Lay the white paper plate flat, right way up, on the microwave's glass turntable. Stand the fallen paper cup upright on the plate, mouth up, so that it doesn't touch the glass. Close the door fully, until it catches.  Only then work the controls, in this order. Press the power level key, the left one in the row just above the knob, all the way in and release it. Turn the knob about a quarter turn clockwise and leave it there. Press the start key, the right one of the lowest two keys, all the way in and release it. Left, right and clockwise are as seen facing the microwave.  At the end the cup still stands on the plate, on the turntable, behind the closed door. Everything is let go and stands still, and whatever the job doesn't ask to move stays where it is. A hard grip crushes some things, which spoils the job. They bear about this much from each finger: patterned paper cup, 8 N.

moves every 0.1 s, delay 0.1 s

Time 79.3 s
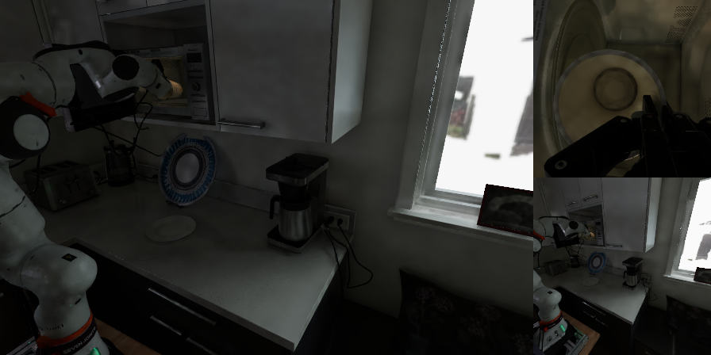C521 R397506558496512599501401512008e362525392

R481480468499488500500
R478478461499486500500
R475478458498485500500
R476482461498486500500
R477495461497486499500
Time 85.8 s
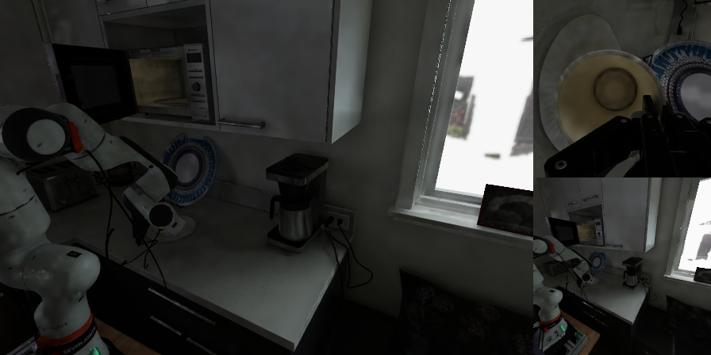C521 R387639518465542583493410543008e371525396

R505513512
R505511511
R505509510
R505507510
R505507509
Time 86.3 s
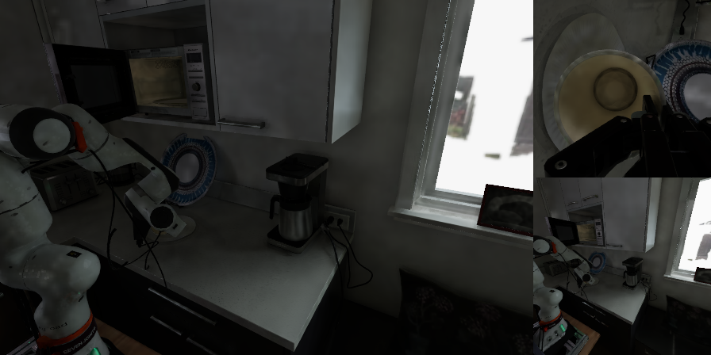C521 R387641519465542583493410543008e372525399

R504506508
R503506506
R501504503
R500502501
hold
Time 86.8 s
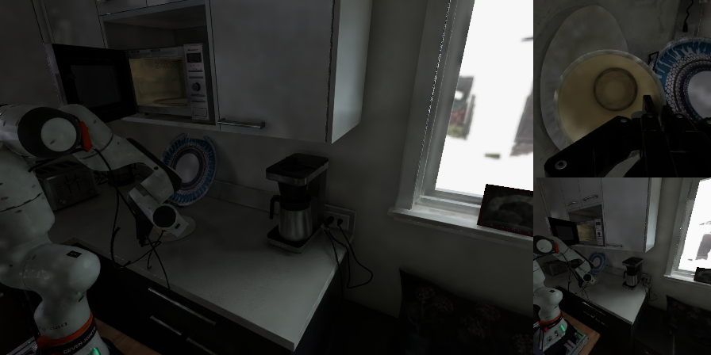C521 R388643522465543583493410544008e372526403

R500498498
R500498498
R501498498
R501498498
R501498498
R500497498
R500497498
R500497498
R500497498
R500497498
R500497498
R499498498
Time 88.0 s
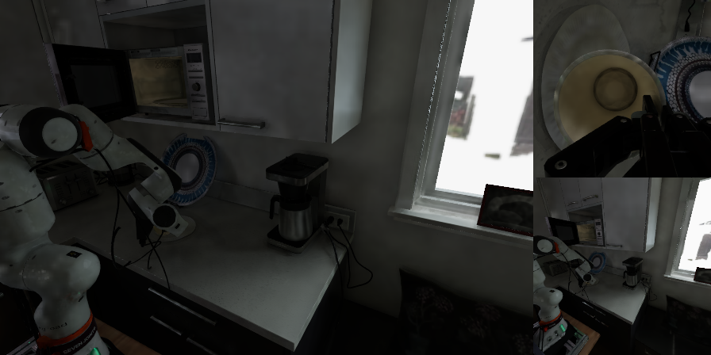C521 R388643522465544583493411544008e372526403

R499499498
R498500498
R499501498
R499501498
hold
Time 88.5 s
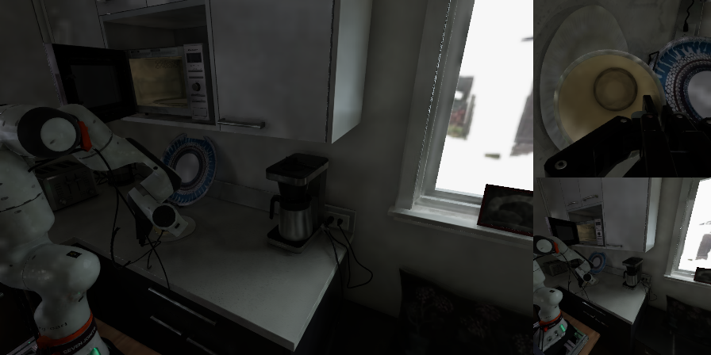C521 R388643521465544583493411544008e372526403

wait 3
R500503502499500500500
R500506502498500500500
R500509503
R500511504497501500500
R500514505496501500500
R500516506495501500500
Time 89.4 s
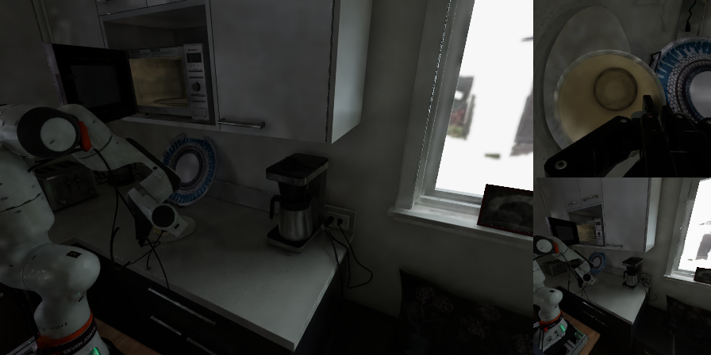C521 R388644521466545583492411545008e372526403

R500515507496500500500
R500514507496500501500
R501512508497500501500
R501512508497500501500
R501512508497500501500
R501512508497500501500
R501511508
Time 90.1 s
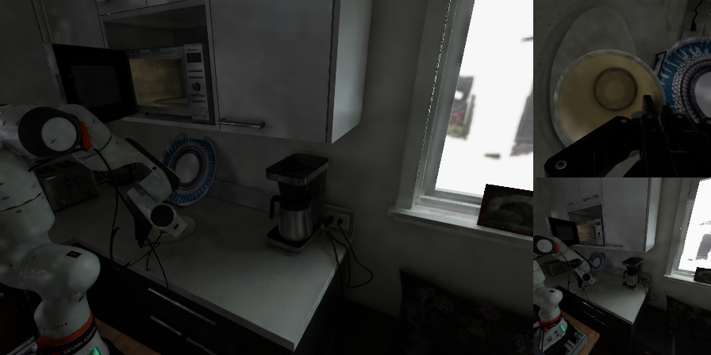C521 R388645521467547582492412547008e372526403

R500508507
R500505505
R499501502
hold
R500496498
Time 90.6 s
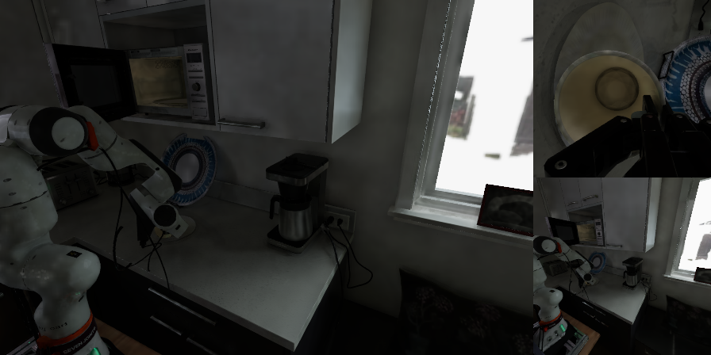C521 R388648523466548581492413549008e373527408

R500496498
R500496497
R500496497
R500496497
R500496497
R500496498
R500496497
R500497497
R499498497
R499500497
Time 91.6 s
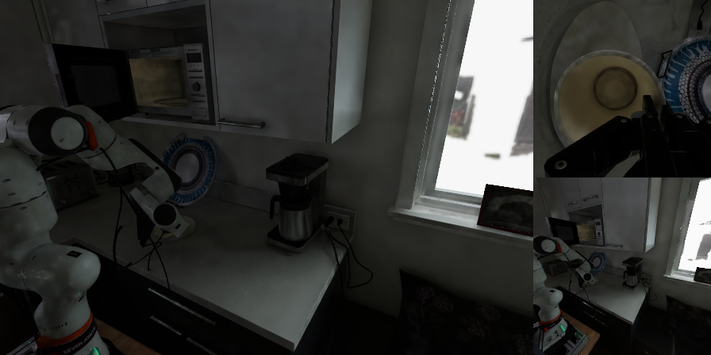C521 R388647523466548581492413549008e373526407

R499501497
hold
hold
hold
hold
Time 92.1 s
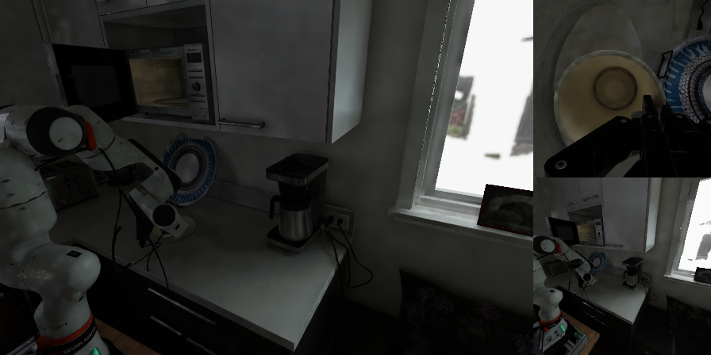C521 R388648522466548581493413549008e373526407

hold
R499497508497500499514
R498494516493500499514
R497491524489500498514
R495489530487500498500
R494491533486500497500
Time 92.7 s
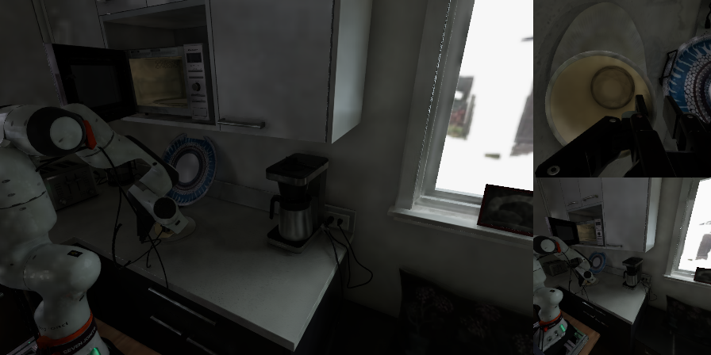C521 R388646525467554577492417555023e372526407

R495495533486500497500
R496501533486500497500
R497507533485500498500
R498514534485500498500
R498519535484500498500
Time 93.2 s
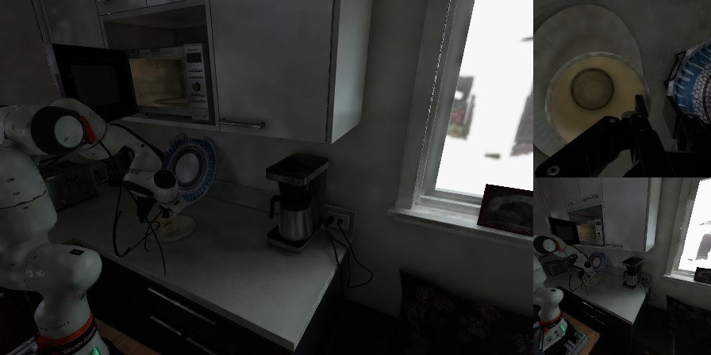C521 R386640533468567567490427568023e370527408

R498522536484500497500
R498524536484500497500
R498524534486501497500
R498524532488501498500
R498524529489500498500
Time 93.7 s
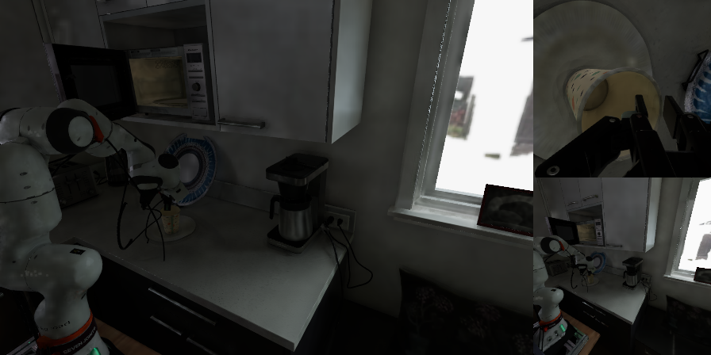C521 R385642542470579554488441580023e370529416

R499523527489500499500
R498523526489499499500
R498523525489499500500
R500512519491499500500
R502501514493499500500
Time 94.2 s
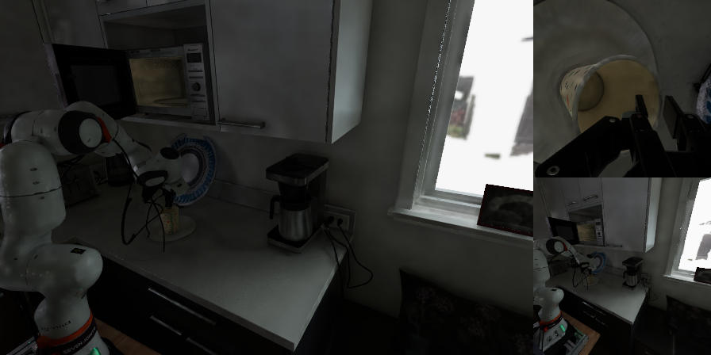C521 R384645548472585544488451586023e371531423

R505491504497498500500
R507485495500498501500
R511486480504495501500
R515489467507492502500
R514493461509491502500
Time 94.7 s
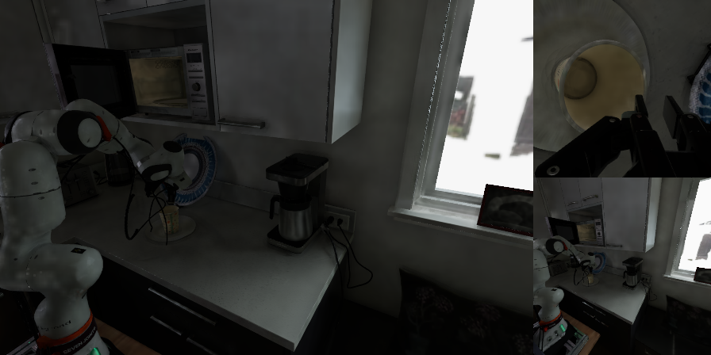C521 R388639548472585544487451586023e371531422

R515496455511490503500
R515497454512489503500
R514498454513488503500
R515506456515488503500
R514513459517488503500
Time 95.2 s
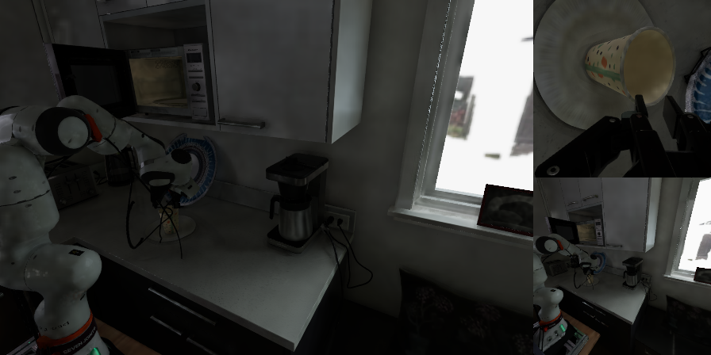C521 R396637533465578552479439576023e373527410

R511516467515489502500
R509527476514490501500
R506535484513490501500
R505542490514490501500
R506550495512491501500
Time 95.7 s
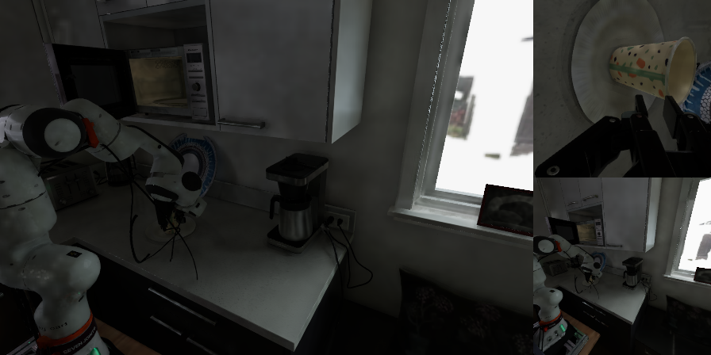C521 R400643520456566561472425560023e375527406

R508552500510493501500
R509550503508494500500
R508544506507495500500
R508533509506496500500
R509527511505497500500
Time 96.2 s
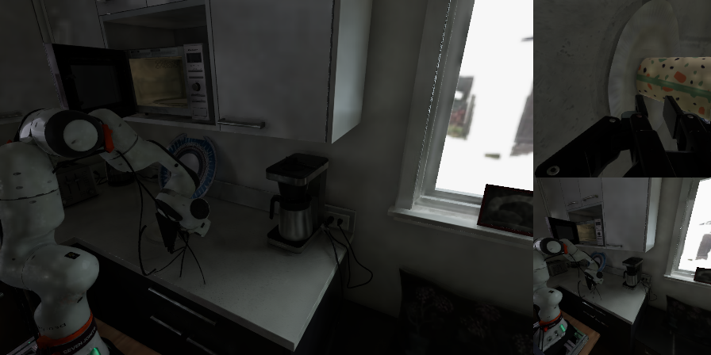C521 R400657516450558564468419549023e379530416

R509522511505498500500
R509520510505498500500
R508520509505499500500
R508521508505499500500
R508521507504499500500
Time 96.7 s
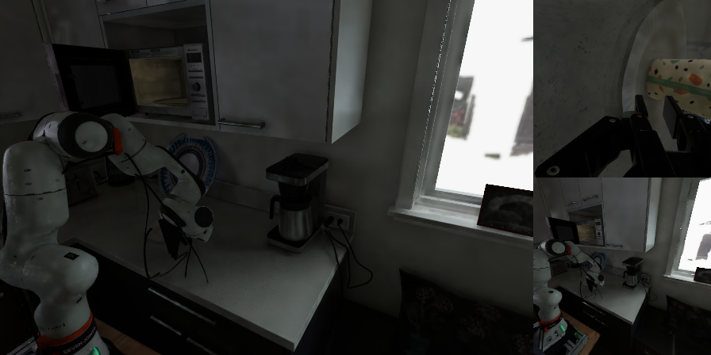C521 R401662516448556564467417545023e382532422

R508522507504498500500
R508519508504499500500
R508516509503500500500
R507514509
R507512508
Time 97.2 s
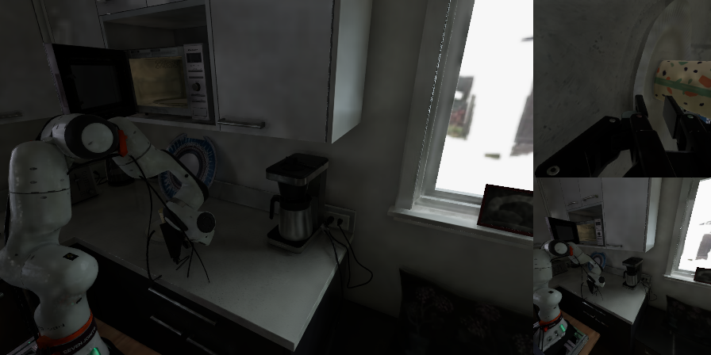C521 R401665516446554565467416543023e383534425

R506511508
R506511508
R505511506
R504510504
R502507503
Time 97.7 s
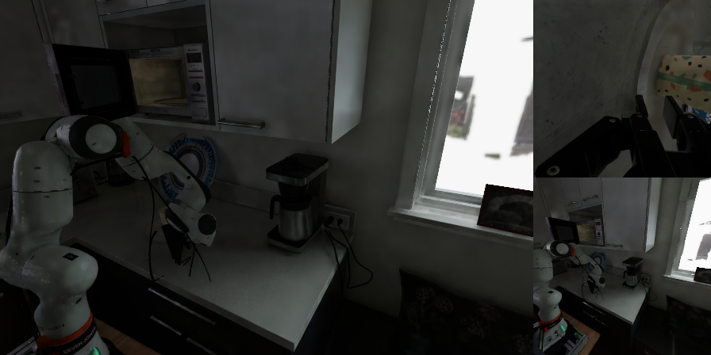C521 R403666518447553566467415542023e384535427

R500502502
R498498501
R498496500
R498496499
R499496498
